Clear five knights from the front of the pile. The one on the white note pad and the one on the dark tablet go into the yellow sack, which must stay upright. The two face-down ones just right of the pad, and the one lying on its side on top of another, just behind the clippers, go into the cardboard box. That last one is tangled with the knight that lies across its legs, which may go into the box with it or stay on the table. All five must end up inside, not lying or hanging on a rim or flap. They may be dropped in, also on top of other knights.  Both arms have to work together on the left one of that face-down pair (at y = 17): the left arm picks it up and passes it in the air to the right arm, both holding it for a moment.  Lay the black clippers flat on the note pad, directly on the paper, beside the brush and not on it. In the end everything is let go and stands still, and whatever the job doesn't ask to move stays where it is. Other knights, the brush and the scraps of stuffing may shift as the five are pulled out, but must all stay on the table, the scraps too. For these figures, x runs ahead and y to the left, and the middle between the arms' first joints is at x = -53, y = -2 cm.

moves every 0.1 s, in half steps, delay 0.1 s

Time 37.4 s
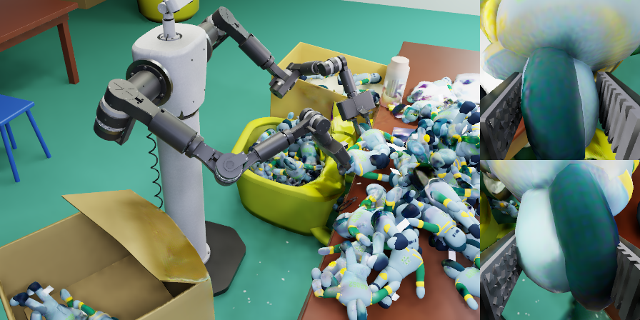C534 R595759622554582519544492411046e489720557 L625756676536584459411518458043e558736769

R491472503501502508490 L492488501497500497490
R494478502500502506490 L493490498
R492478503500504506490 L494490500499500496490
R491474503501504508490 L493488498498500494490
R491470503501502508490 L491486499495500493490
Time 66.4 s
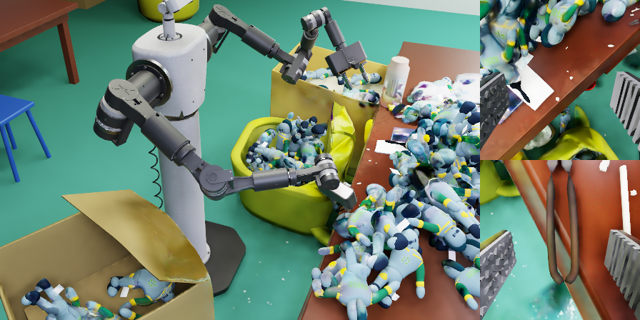C534 R589779585536588531565501424058e481721539 L612705674544577454413523456066e567714762

R500506500
R500504500
R500504500
R500506500
R500500500
R500500500
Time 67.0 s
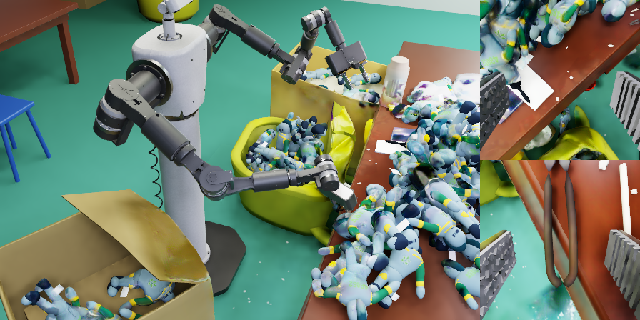C534 R590779585536588532564501424058e481722539 L612705674544577454413523456066e567714762

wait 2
R500500500500500500460
R500500500500500500460
R500500500500500500474
R500500500500500500492
hold
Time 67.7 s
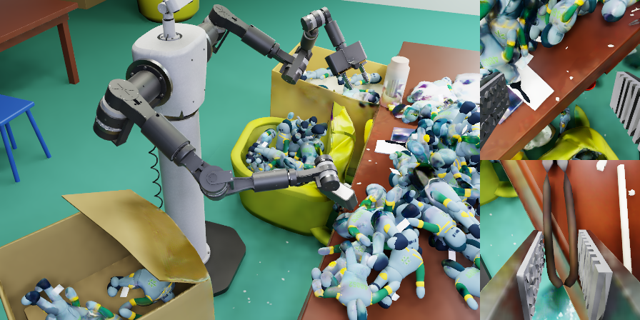C534 R590779585536588532564501423021e481721539 L612705674544577454413523456066e567714762

hold
R505476509499498498500
R511450519499496496507
R522448530491488488500
R533454539487482481500
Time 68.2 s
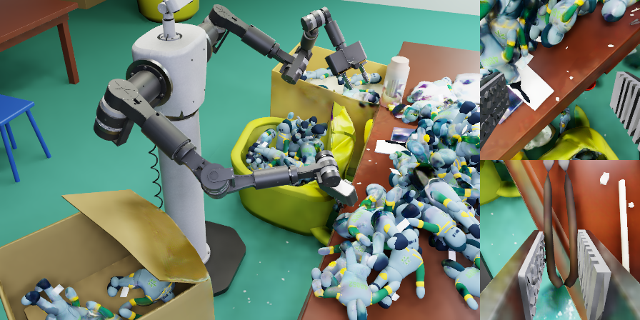C534 R592774588538587531567497426020e482720541 L612705674544577454413523456066e567714762

R534464541488478479500
R533468539488478479500
R531470538487480481500
R532468542487480481500
R531468540487480481500
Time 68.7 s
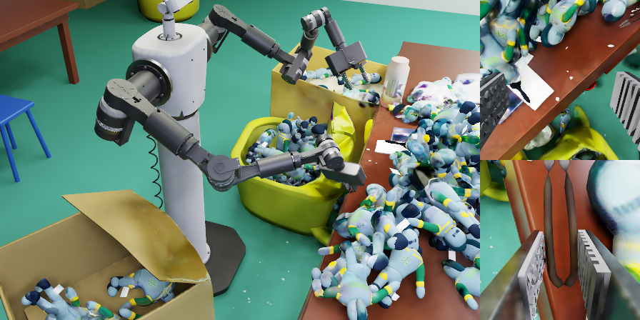C534 R601765598548583529578475443020e486716545 L612705674544577454413523456066e567714762

R531468540486478480500
R531468540488478479500
R531470540489478481500
R517482524494488489500
R503494509
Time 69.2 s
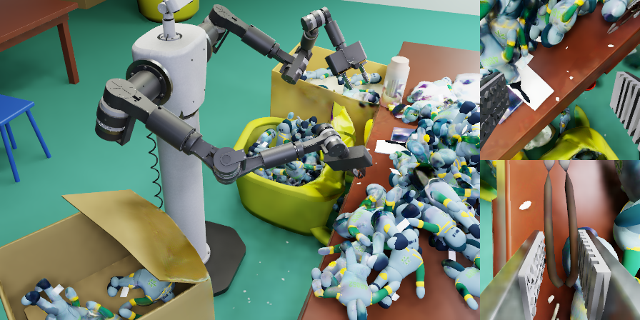C534 R608758608556577530581456461020e489714550 L612705674544577454413523456066e567714762

hold
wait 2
L501502496500502500500e499502498
L501508485502508499500e497506492
L503518473502516499500e495512485
L503528461501522497500e491520480
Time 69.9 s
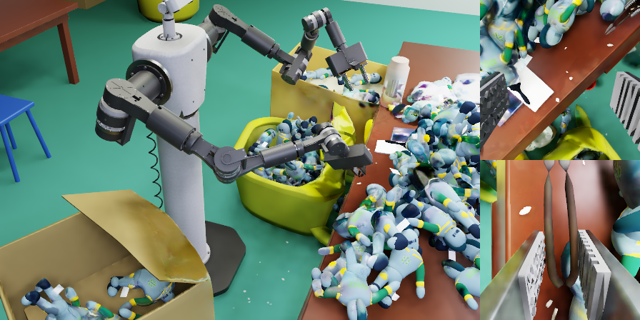C534 R608758608556577530581456461020e489714550 L613707672542578452411524462066e566715760

L503536450501526497500e486526473
L503544439499530498500e483528466
L501552434499532498500e479532461
L499558428499534496500e476534458
L496560425496536495500e473534456
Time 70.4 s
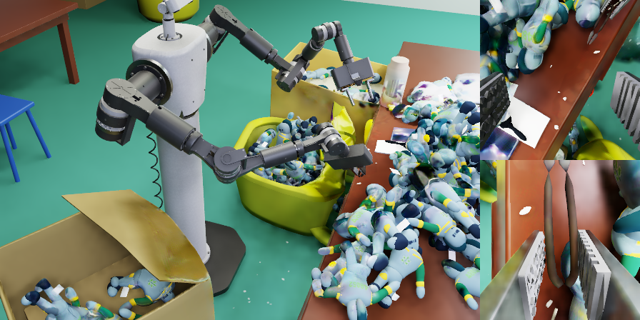C534 R608758608556577530581456461020e489714550 L614718656530576442405529490066e562722752

L494564426496536495500e472534457
L492566426494534494500e469532456
L488568426491534493500e467534457
L483568430491532493500e468530458
L481564437494526494500e469526462
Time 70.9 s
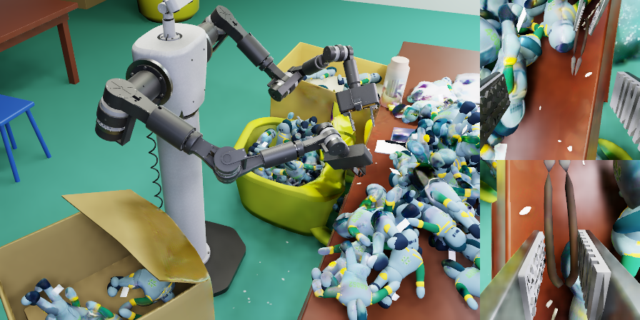C534 R608758608556577530581456461020e489714550 L613735636514570430409537519066e555730741

L481558443494522494500e472522465
L482550451493520492500e475520471
L484544461494516494500e477518477
L487532471495512498500e483512483
L491518482497506499500e490506489
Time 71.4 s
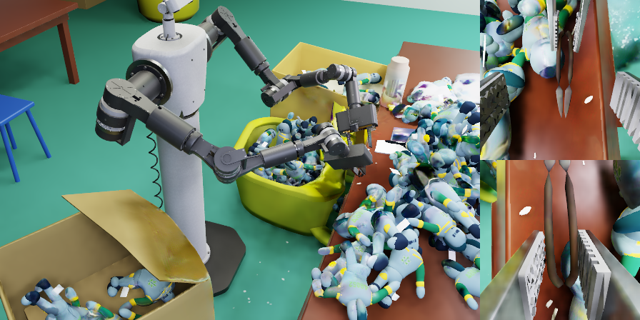C534 R608758608556577530581456461020e489714550 L609747625506565425416544532066e549735735

L496508495e497504497
hold
hold
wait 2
L505512485e499492492
L513544455500502500500e499480473
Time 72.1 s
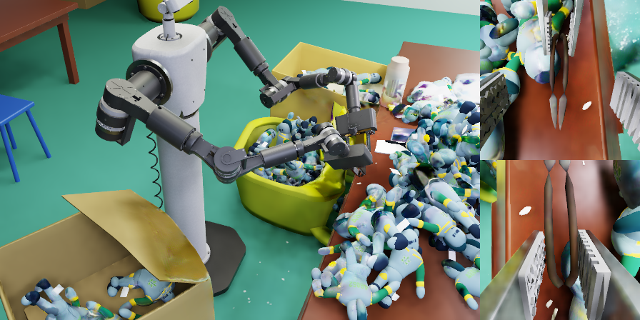C534 R608758608556577530581456461020e489714550 L609749623506565424417545532066e548735732

L513570438e495470457
L506558451e495474463
L501526478e498486482
L501504496
hold
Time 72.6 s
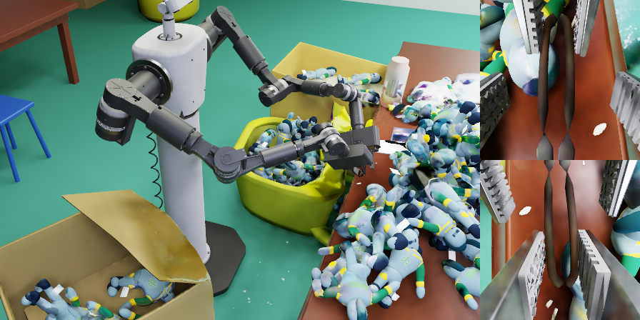C534 R608758608556577530581456461020e489714550 L611761614505565425417544533066e547731727

hold
hold
L500500500502502499460
L500500500502502499460
L500498500500500500465
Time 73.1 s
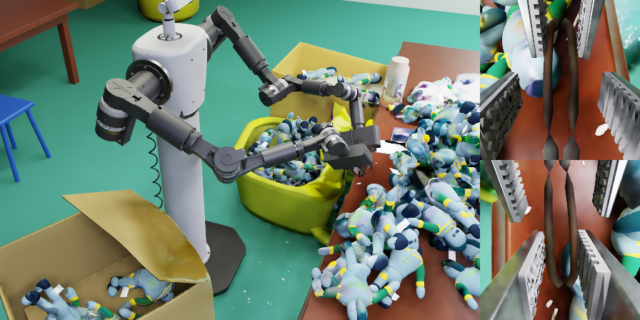C534 R608758608556577530581456461020e489714550 L612760614505565424417545534031e547731727

L500500500500500500483
L500500500500500500493
hold
hold
hold
L500500500500500500506
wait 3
R500500500500500500526
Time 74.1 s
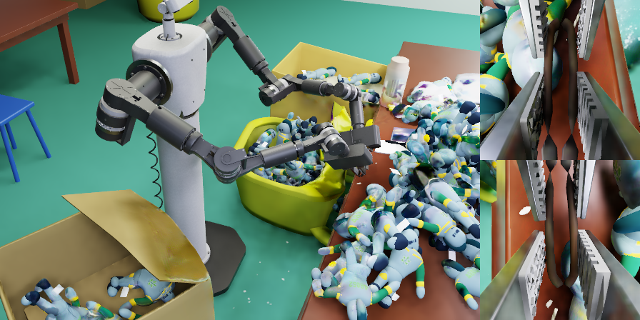C534 R608758608556577530581456461020e489714550 L612760614504565425417545534019e547731727

R500500500500500500526
R500500500500500500511
hold
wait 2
R483476483 L505482526498488507500
R464454466 L511464553496476512500
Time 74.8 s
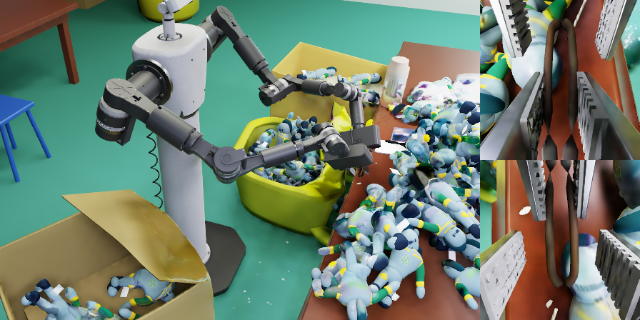C534 R606756608556577530581456461046e488713548 L611758615506565424415543531019e547732729

R454450461 L515462565496472512500
R446452469 L516464567496472512500e513532564
R444456474 L515462565494472513500e518524566
R441456473 L518466574498472511500
R444456474 L516464569496472512500
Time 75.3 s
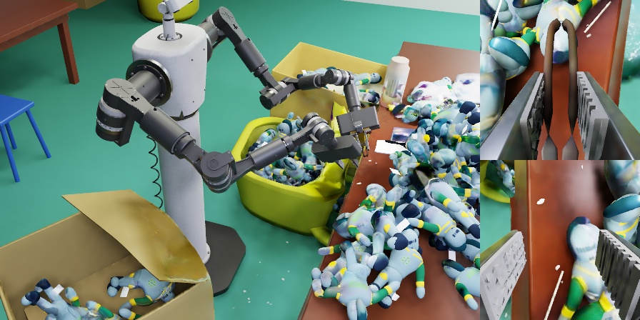C534 R592743601556577530581456461046e482711535 L615747632518564425405532504019e548740740

R444454474 L515460565496472512500
R468472482 L509478535498484507500e506504523
R495492491 L503494508e508498516
hold
hold
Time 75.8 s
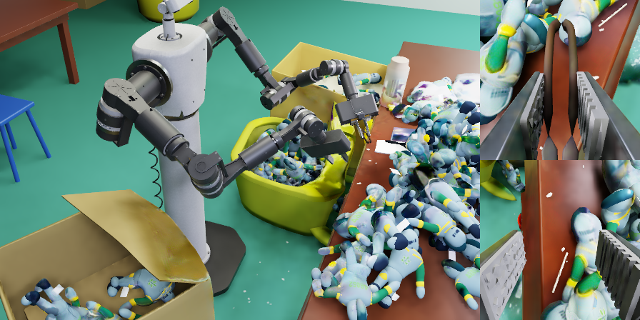C534 R585737597557577530581456461046e477708527 L617742641524564427404527492019e548743745

hold
L505502502499498503500e500500500
L519510512500488506500e497504497
L536520523502474510500e492508495
L548530533500464513500e487512494
L559538545501456515500e484516491
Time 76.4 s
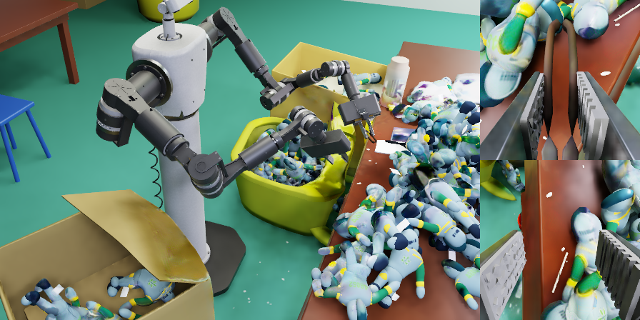C534 R585737597557577530581456461046e477708527 L625746646533566432405520474019e547744744

L563544556500450517500e483516489
L564546564498446518500e481518488
L562550571497442516500e478518487
L556548573497442514500e478518487
L548546574496444512500e478516487
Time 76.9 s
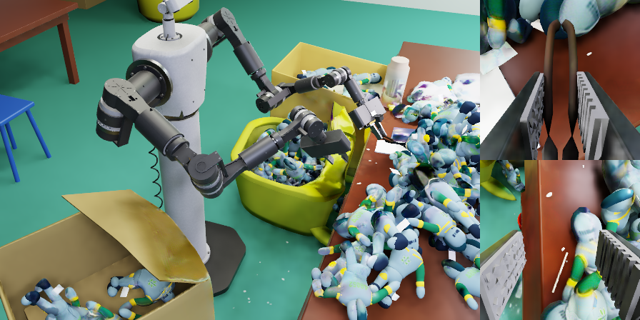C534 R585737597557577530581456461046e477708527 L642757664553571454430507429019e542748741

L541540570495448508500e479516489
L530536564496454506500e481514490
L521530552496462506500e484512491
L514522539497472503500e486508492
L506512523498486501500e492506496
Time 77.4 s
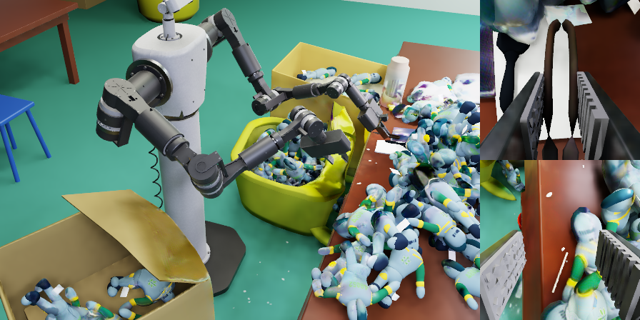C534 R585737597557577530581456461046e477708527 L650765680565572475464500407019e538751739

L500506506e496504499
hold
hold
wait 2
L513514495e506494498
L539544484e516482496
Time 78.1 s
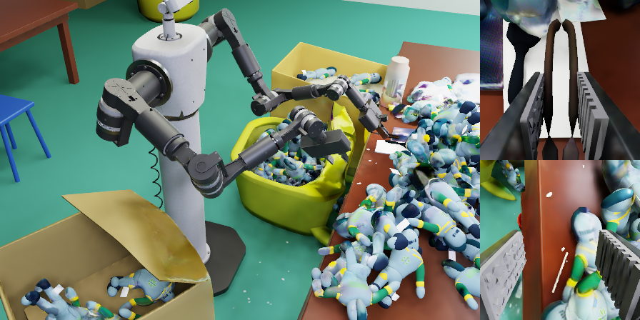C534 R585737597557577530581456461046e477708527 L651767681565572476465500406019e538751739

L552566479e522474496
L540554488e518478498
L518526498e510488498
L504504501
hold
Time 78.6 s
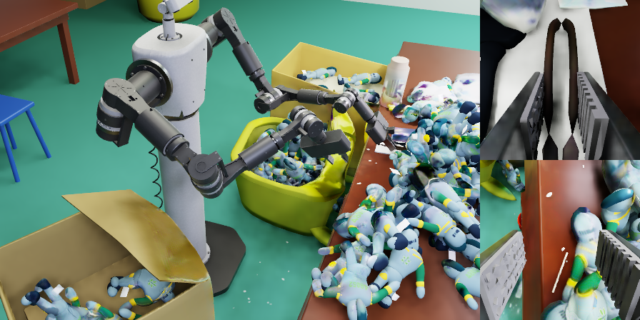C534 R585737597557577530581456461046e477708527 L658778677564573476465500406019e541748738

hold
hold
hold
L500500500500500500515
L500500500500500500515
L500500500500500500506
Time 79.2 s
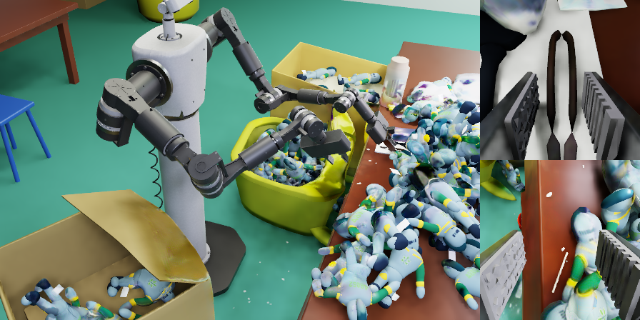C534 R585737597557577530581456461046e477708527 L658778677564573476465500406034e541748738

hold
hold
hold
L484460508
L466422517501500502500
L455412529502498506500
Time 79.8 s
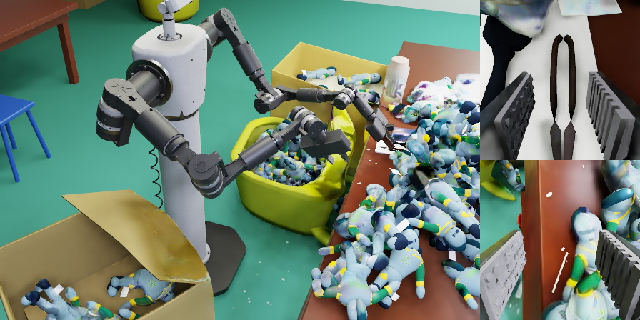C534 R585737597557577530581456461046e477708527 L655770680564573477466500406034e541748739

L449424540503498509500e520496531
L446424543503498509500e525494540
L448426555505498509500
L446428550504498511500
L445428548504498511500
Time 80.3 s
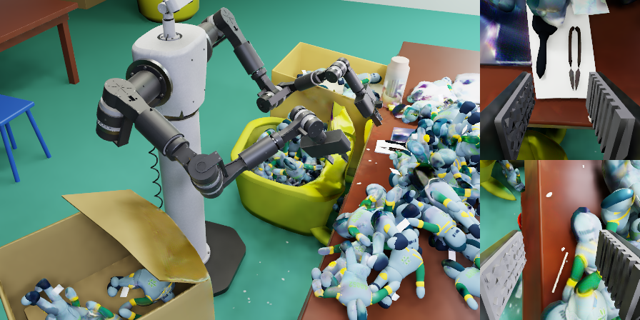C534 R585737597557577530581456461046e477708527 L639751691555581481468500405034e544746743

L471454525e518486515
L495484504e512494515
L501500504
hold
hold
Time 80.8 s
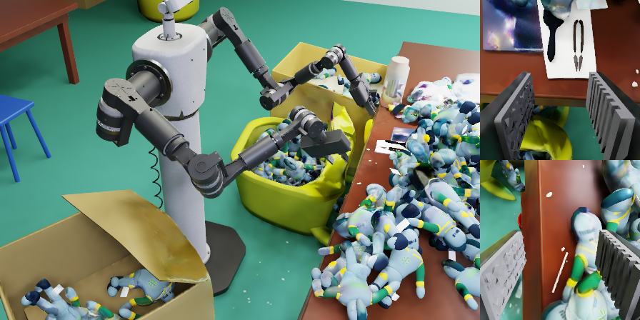C534 R585737597557577530581456461046e477710528 L636745695554582482468500405034e547744744

R497516510503502503500e501504502
R493558532516504513500e502522510
R486610560532506524500e499544520
R477654583546512534500e496564529
R469684590552520543500e493578539
R464696590554528549500e489586546
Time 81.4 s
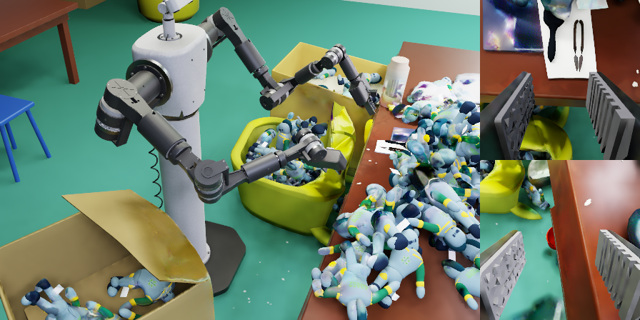C534 R582766612543575550582491443046e476720533 L636745695554582482468500405034e547744744

R461706580555538550500e484588550
R460700559545544547500e478584546
R457686541537544544500e476578545
R461664527528540537500e477566542
R464630513518532527500e480550533
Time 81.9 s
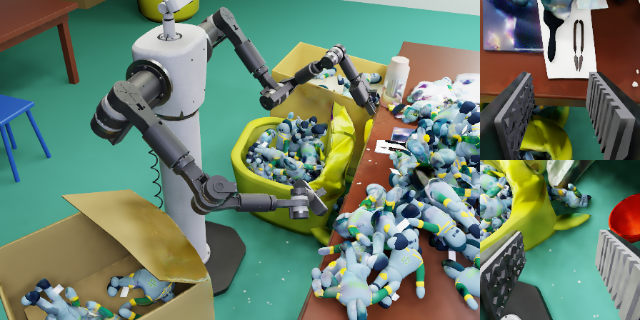C534 R574813626537567565547547425046e473738543 L636745695554582482468500405034e547744744

R475578507508520516500e488528519
R487534505503506508500e495512508
R497508503
hold
hold
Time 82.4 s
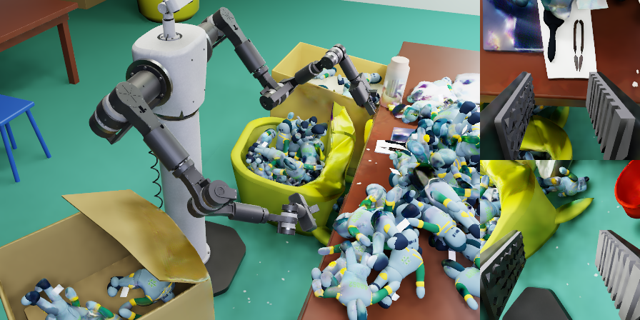C534 R570825627537567564536553424046e470744547 L636745695554582482468500405034e547744744

hold
L500500500500500500540
L500500500500500500540
L500500500500500500529
L500500500500500500509
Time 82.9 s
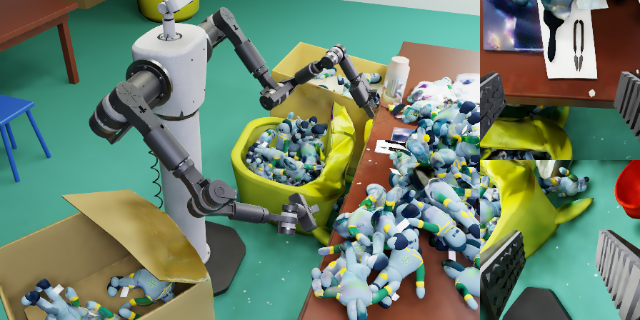C534 R570825627537567564537553424046e470744547 L636745695554582482468500405078e547744744

hold
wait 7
L500502500e500502500
L496510501499496503500e496506499
L492522503499490503500e491512499
L489532504497486503500e484518497
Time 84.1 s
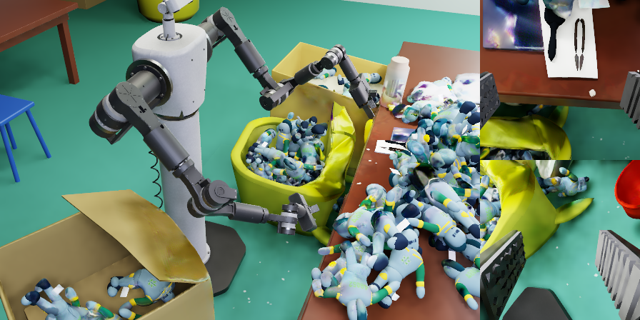C534 R570825627537567564537553424046e470744547 L635747695554583483472499404079e545746744

L483544506496482506500e480524497
L479552506496478506500e475528496
L475560507496474506500e471532496
L469568509496470508500e464536496
L465574510495468508500e459538494
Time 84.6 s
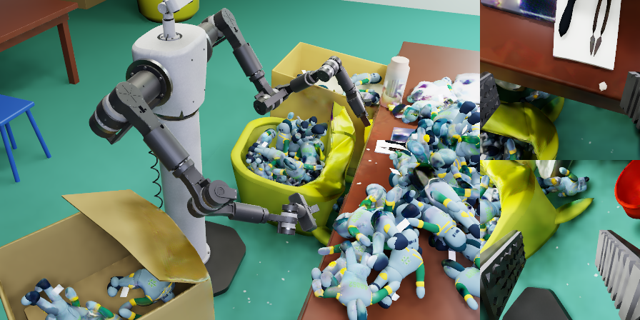C534 R570825627537567564537553424046e470744547 L630760698553585492495494400079e538753744

L461576510494466506500e454540496
L454580513493462505500e450544497
L447584513493460505500e444546497
L443584514492460503500e441544496
L440582516494458500500e437544497
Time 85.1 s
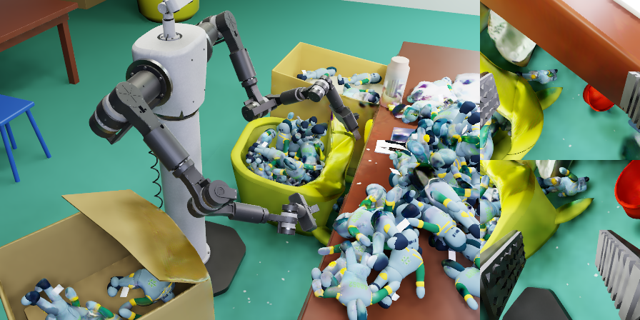C534 R570825627537567564537553424046e470744547 L619780702550586506533487407079e525763743

L434582518494456500500e435540496
L430580517493454498500e430538496
L426576518492454496500e427538497
L421572518492456496500e425534498
L420570519492454495500e423532498
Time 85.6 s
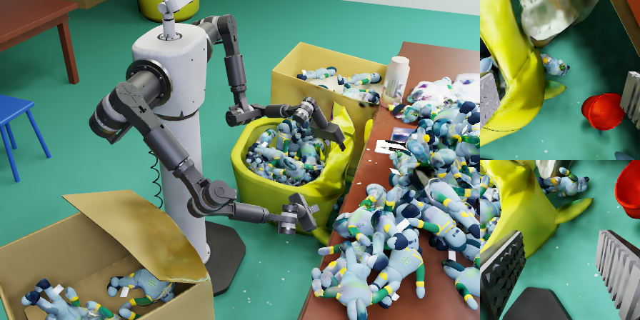C534 R570825627537567564537553424046e470744547 L601799707548585522569478431079e508773742

L420564519493456492500e422530501
L418558519492456490500e420526502
L417552517491458488500e420522502
L415546518493458486500e420518502
L417542517493460486500e422514501
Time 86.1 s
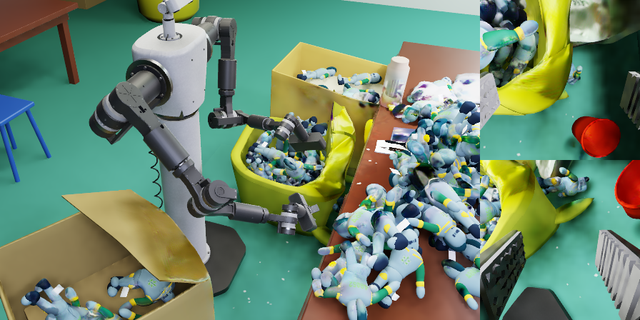C534 R570825627537567564537553424046e470744547 L582812712546581535588464469079e488779742

L421536516493462486500e423510500
L423532517493464486500e428508501
L427526516493466486500e430506502
L431520515492468484500e435502502
L433518514495472485500e437500502
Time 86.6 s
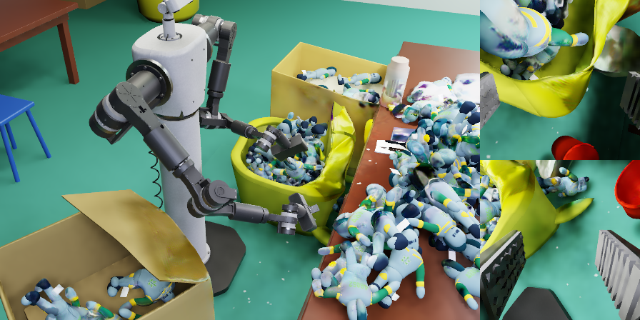C534 R570825627537567564537553424046e470744547 L563818717546577545585448503079e471781742

L438516512495474487500e443498502
L444512510495476485500e449498501
L452508509495480487500e454496502
L457506509496482489500e460496500
L464504507495484491500e468496499
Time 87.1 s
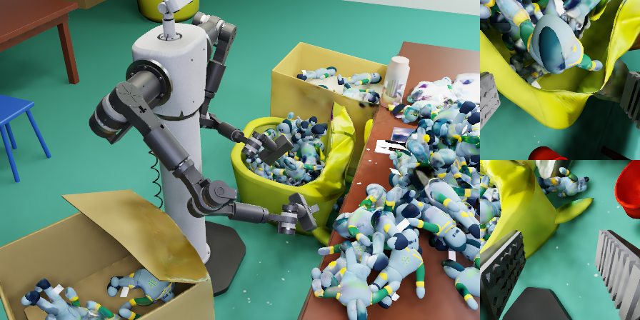C534 R570825627537567564537553424046e470744547 L550820720545572552574437523079e459781743

L472504504497488492500e474496499
L482502502498492494500e478496497
L488500502e481496494
L494500502e487496494
Le491496493
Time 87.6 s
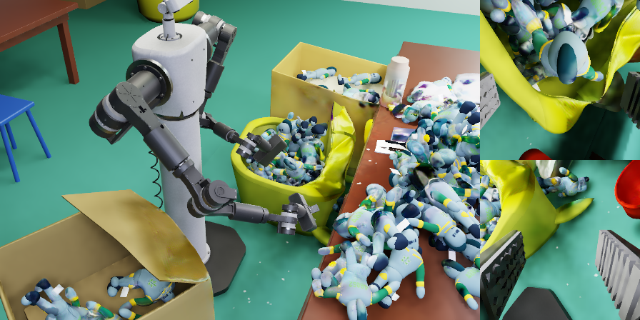C534 R570825627537567564537553424046e470744547 L546820721545572553570435529079e455780744

Le493496492
Le493496492
Le493496492
L531542527502502499500e519510523
L590616591e554524567
L598626618501496502500e575530588
L548560572503494501500e569528577
L509508520e557524569
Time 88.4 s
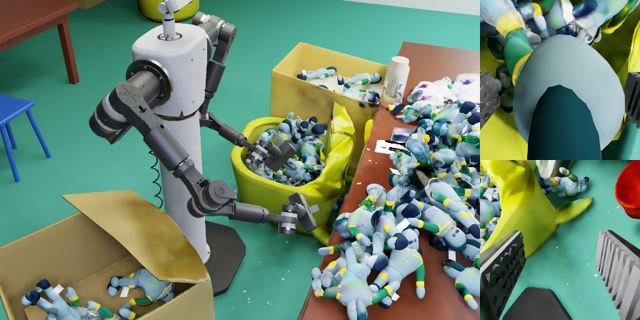C534 R570825627537567564537553424046e470744547 L561839737544572554570435529079e457781746

Le553524570
Le554526572
Le554524572
L502500495
L504502492
L502500495500500500460
L501500497500500500460
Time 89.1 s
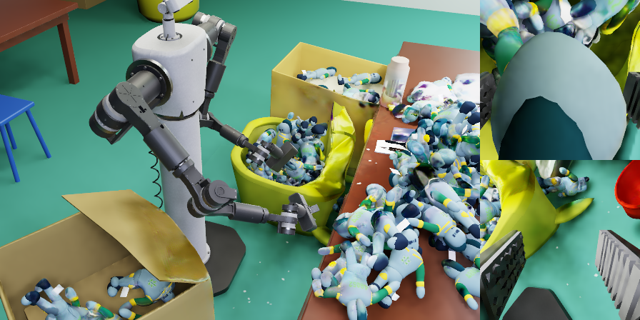C534 R570825627537567564537553424046e470744547 L561839736545572554570435529063e457781745

L499500498500500500460
L500500500500500500460
L500500500500500500460
L500500500500500500460
L500500500500500500460
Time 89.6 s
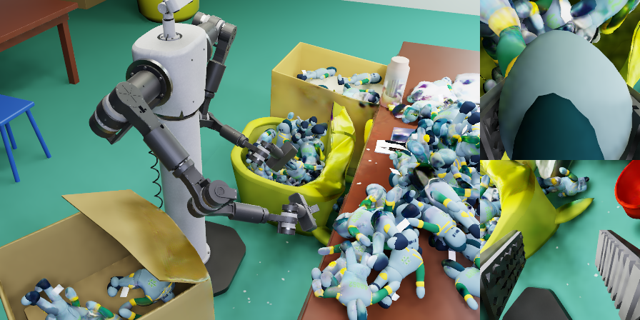C534 R570825627537567564537553424046e470744547 L561839736545572554570435529045e457780745

L497466491
L492434484
L492422477e513506512
L490422478e519508512
L495420481
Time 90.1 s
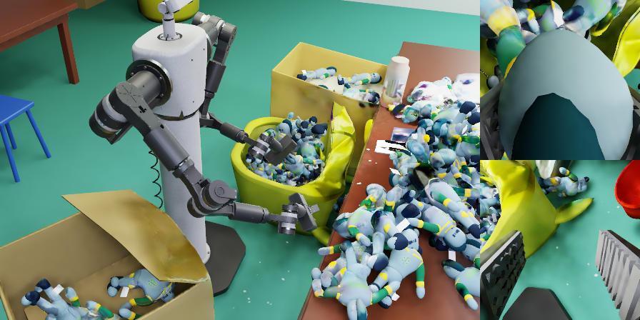C534 R570825627537567564537553424046e470744547 L559825732544572554570435529045e459781745

L494422479
L493420475498502501490e535506502
L495422474499504503490e553510512
L513426472506518504490
L521434465510530509490
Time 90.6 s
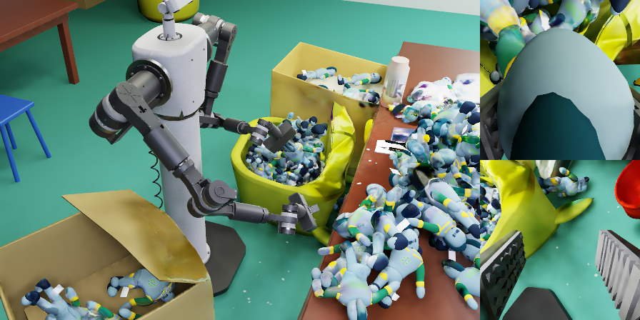C534 R570825627537567564537553424046e470744547 L558804726545572553574437523045e468782745

L523450468512530510490e573506518
L526462471510530511490e586506531
L532470478512532510490
L532474476512532509490
L527480480510528509490e568496524
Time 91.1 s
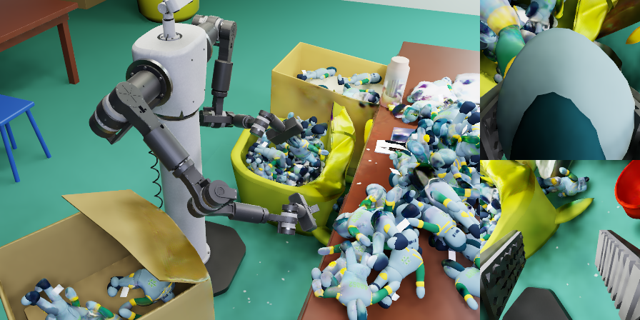C534 R570825627537567564537553424046e470744547 L564795718551572546583445493045e484782748

L524482483510526509490e572494527
L523484487508522505490
L519486487508520505490
L520486484510522509490
L518488485507520508490e546490511
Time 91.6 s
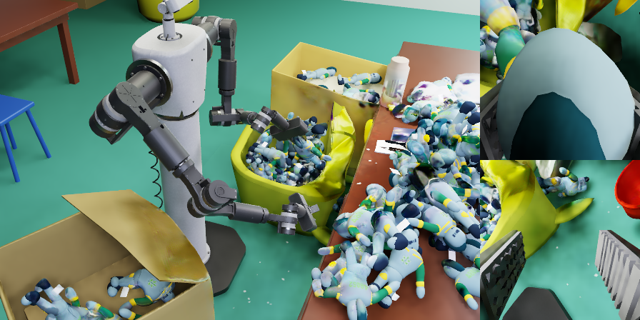C534 R570825627537567564537553424046e470744547 L568792714554574540584455470045e496781751

L518486485506520506490e547490513
L522484485509522507490
L520488486509520507490
L517488488506518506490
L515488488506518506490
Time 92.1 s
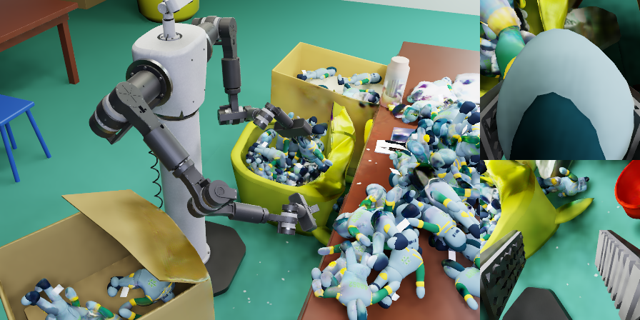C534 R570825627537567564537553424046e470744547 L572789710555575535580464452045e504778752

L515490488506516506490
L514492491504514505490
L512492491504512505490
L510492492506510504490
L509492490506510504490
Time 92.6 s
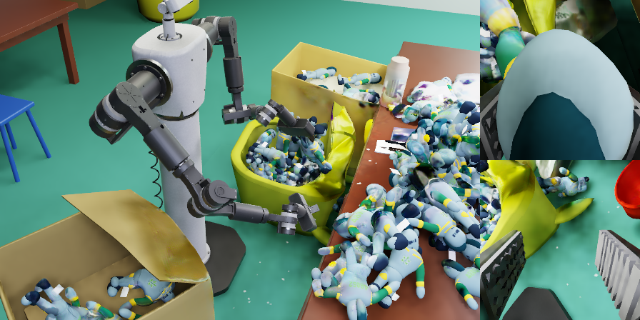C534 R570825627537567564537553424046e470744547 L575787707556577532574471440045e509777753

L510492492503510503490
L509494495503510503490
L507496495503508503490
L507496495501506502490
L505496496501506502490
